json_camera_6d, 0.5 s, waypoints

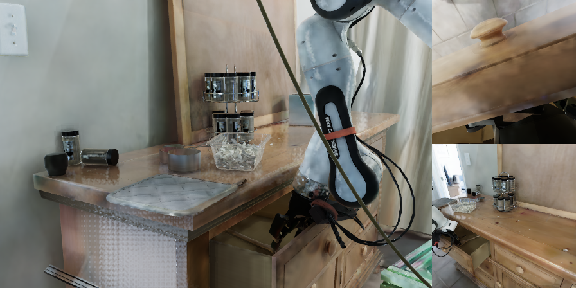R 183 266 1087, -27 89 37, -79 1 -61, 78. Camera 547, 0 -98 -19
{"arm": {"position": [0.183, 0.266, 1.087], "rotation": [0.544, 0.459, -0.703, -0.793, 0.008, -0.609], "gripper": 0.078}}

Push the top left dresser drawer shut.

{"arm": {"position": [0.219, 0.143, 1.039], "rotation": [0.690, 0.298, -0.659, -0.712, 0.119, -0.692], "gripper": 0.077}}
